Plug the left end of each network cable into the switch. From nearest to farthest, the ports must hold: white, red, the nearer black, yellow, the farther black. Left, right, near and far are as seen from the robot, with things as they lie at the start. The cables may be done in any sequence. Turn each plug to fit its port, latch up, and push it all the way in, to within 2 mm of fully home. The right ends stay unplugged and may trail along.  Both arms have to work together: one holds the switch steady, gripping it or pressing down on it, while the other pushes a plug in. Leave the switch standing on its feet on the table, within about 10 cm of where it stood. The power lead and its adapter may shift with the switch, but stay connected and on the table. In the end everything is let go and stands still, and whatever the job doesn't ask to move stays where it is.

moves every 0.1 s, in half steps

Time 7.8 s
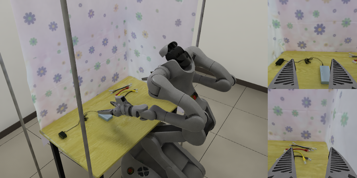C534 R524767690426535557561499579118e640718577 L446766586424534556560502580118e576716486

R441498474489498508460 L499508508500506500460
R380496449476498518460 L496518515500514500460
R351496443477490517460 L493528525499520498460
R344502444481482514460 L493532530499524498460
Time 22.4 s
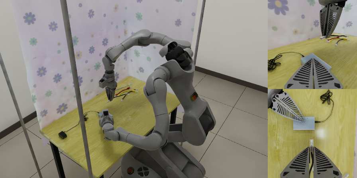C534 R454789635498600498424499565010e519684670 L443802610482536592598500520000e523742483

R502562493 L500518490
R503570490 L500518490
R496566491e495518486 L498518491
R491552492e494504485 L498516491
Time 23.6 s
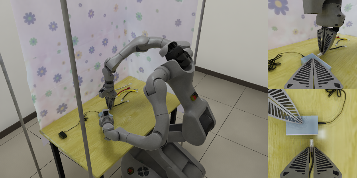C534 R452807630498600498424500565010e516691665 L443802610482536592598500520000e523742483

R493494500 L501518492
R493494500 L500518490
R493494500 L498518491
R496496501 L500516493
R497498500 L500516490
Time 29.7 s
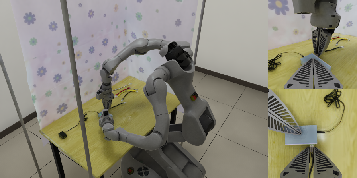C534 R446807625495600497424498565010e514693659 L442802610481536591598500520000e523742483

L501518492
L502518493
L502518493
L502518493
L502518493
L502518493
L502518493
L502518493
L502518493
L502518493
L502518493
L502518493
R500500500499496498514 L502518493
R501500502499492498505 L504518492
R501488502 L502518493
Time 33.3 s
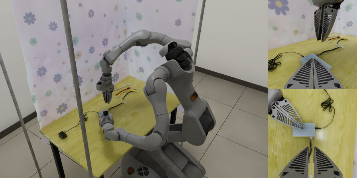C534 R449791629497600497420499561015e516678664 L442802610481536591598500520000e523742483

R521532519500488497500e508474511 L502518493
R527538537500488497500e510464513 L502518493
R531536552499488496500e512456513 L502518493
R534530567499490496500e516450511 L504518492
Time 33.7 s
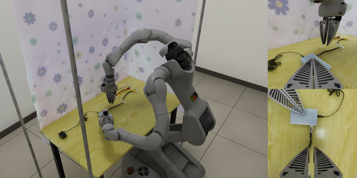C534 R456799640500600499417501555015e518671667 L442802610481536591598500520000e523742483

R538522579499492496500e518444511 L504518492
R538510589e522440509 L502516493
R536496595497500500500e523436508 L502516493
R533482598496504501500e525436504 L502518493
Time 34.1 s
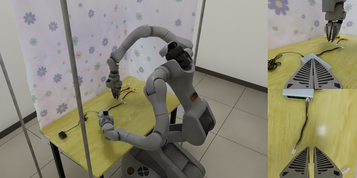C534 R464801662503600498416503555015e523659669 L442802610481536591598500520000e523742483

R526470595497506502500e526440501 L502518493
R519464586498506507500e524446499 L504518492
R514464569498506507500e523454498 L504518492
R507468550499504506500e518466497 L502516493
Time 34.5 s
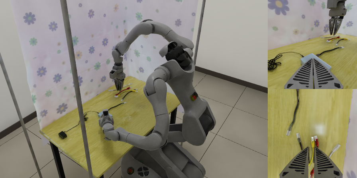C534 R469795680499600498419500559015e527649669 L442802610481536591598500520000e523742483

R503480528e510480497 L502516493
R502492506e503490498 L502518493
R502498496 L502518493
R501500494 L504518492
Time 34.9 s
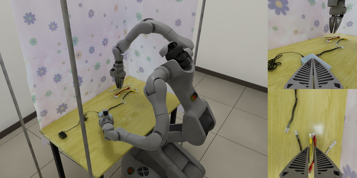C534 R469793683498600498419500559015e528647669 L442802610481536591598500520000e523742483

R502500496 L504518492
R502500496 L502516493
R502500496 L502518493
R502500496 L502518493
L504516492
L504518492
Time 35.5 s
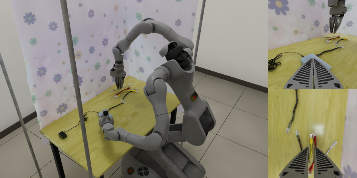C534 R469793682498600498419500559015e528648669 L442802610481536591598500520000e523742483

L502518493
L502518493
L502516493
L504518492
L504518492
R506536505498496501500 L502518493
R512570509498490501500 L502518493
R511574504500492500500 L502518493
R503558498e503552540 L502516493
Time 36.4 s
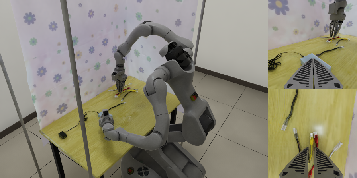C534 R470803683498600497417500555015e527653672 L442802610481536591598500520000e523742483

R502538499e510542544 L504516492
R505524506 L502518493
R502516503 L502518493
R500514500 L504518492
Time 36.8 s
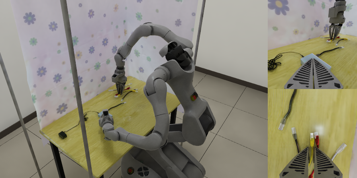C534 R471807684498600497417500556015e528658677 L442802610481536591598500520000e523742483

R498510497e511526529 L502518493
R496508495e515528534 L502516493
R499508506 L504518492
R497506500 L502518493
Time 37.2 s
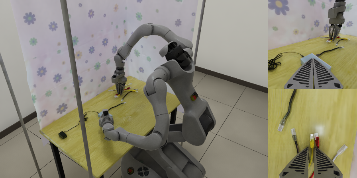C534 R470808683498600497417500556015e530661681 L442802610481536591598500520000e523742483

R496504498 L502516493
R499504498e503514510 L504518492
R499504498e506512511 L502518493
R502506503 L502516493
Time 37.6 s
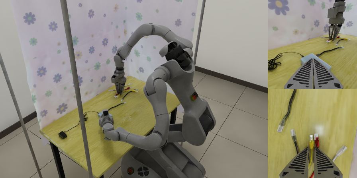C534 R470808682498600497417500556015e530662682 L442802610481536591598500520000e523742483

R501504502 L504518492
L504518492
L502516493
L502516493
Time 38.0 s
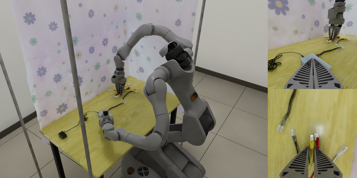C534 R470809682498600497417500556015e530663682 L442802610481536591598500520000e523742483

L502518493
L502518493
L504518492
L504518492
L502516493
R499500498500500500485 L502516493
R499500498500500500485 L502518493
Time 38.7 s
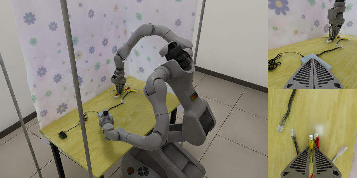C534 R470809682498600497417500556008e531663682 L442802610481536591598500520000e523742483

R499490498500500500493 L502518493
R499480498500500500493e512498513 L504518492
R495444494500500500493e520476510 L504518492
R499418496 L502516493
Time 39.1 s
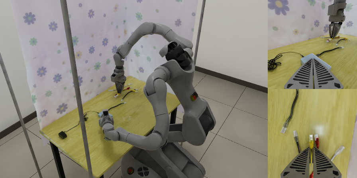C534 R469802681498600497417500555008e533660683 L442802610481536591598500520000e523742483

R481398481 L502516493
R469390465 L502518493
R479432478 L502518493
R492476496 L504516492
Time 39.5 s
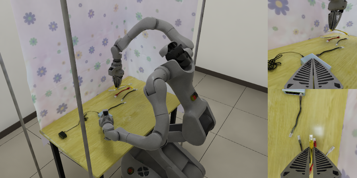C534 R465787677497600497417499555008e534651680 L442802610481536591598500520000e523742483

R502494499 L504518492
R502496499 L502518493
R502496499 L502516493
R502496499 L502518493
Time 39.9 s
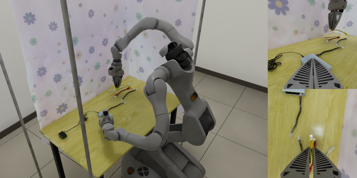C534 R465787677497600497417499555008e534651680 L442802610481536591598500520000e523742483

L502518493
L504516492
L504518492
L502518493
L502516493
L502518493
L502518493
R497504492e496506498 L504518492
R488512474500502500493e488516497 L504518492
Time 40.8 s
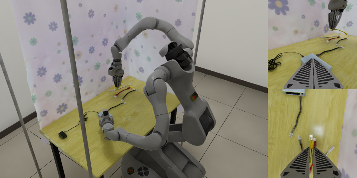C534 R465787676498600498417499556008e533652679 L442802610481536591598500520000e523742483

R475522446501504502493e478532494 L502516493
R468530427502506503493e471546494 L502516493
R473532413504508502493e466556491 L502518493
R481528407504508502493e466560488 L502518493
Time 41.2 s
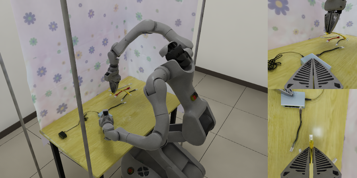C534 R458790659495600500420496559008e528660677 L442802610481536591598500520000e523742483

R491520404506508501493e467562485 L504518492
R501510410504508499493e470564483 L504516492
R511502420503506498493e473560483 L502516493
R515494437503506498493e478554484 L502518493
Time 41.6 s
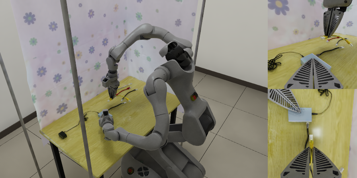C534 R456789641494600503422493563008e522671673 L442802610481536591598500520000e523742483

R519492451505504496493e483546483 L502518493
R518492467e488536487 L502518493
R512498479e492524493 L504518492
R505502494e498512497 L504516492
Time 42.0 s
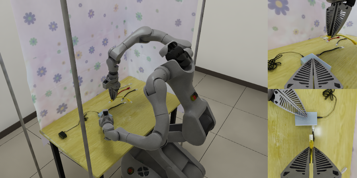C534 R459787635495600505423493563008e519676671 L442802610481536591598500520000e523742483

L502516493
L502518493
L502518493
L502518493
L504518492
